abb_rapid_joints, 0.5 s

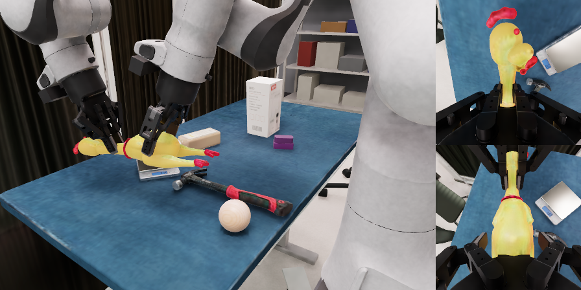R joints 19 28 37 -113 -54 145 30, 415 273 153, 36 11 -93, 29 -96 0, 85. L joints 10 25 -3 -107 -3 108 -53, 521 304 137, -39 -13 -91, 29 -96 1, 15. Camera -26 668 390, 55 -74 -38, -80 -60 0
T_ROB_R: MoveAbsJ [18.8,28.3,36.7,-113.3,-53.6,144.5,30.2], vmax, fine, tool0;
T_ROB_R: g_MoveTo 84.8;
T_ROB_L: MoveAbsJ [10.4,24.9,-2.8,-107.3,-3.2,108.0,-52.8], vmax, fine, tool0;
T_ROB_L: g_MoveTo 15.2;

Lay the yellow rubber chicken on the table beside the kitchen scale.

T_ROB_R: MoveAbsJ [12.8,20.4,43.2,-117.5,-43.7,142.0,23.7], vmax, fine, tool0;
T_ROB_R: g_MoveTo 85.0;
T_ROB_L: MoveAbsJ [10.2,24.9,-2.8,-107.4,-2.9,108.0,-53.1], vmax, fine, tool0;
T_ROB_L: g_MoveTo 0.4;
